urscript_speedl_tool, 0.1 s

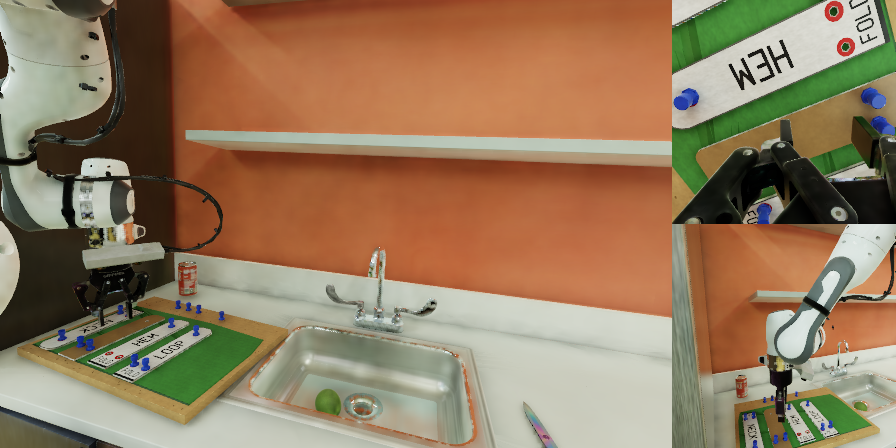R -475 345 690, 1 100 1, -69 1 -73, 46. Camera 532, 1 16 99, 100 -5 0

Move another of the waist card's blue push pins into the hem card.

speedl(in_tool([-0.019, 0.113, 0.007, 0.00, 0.00, 0.00]), a=5)
rq_move(114)
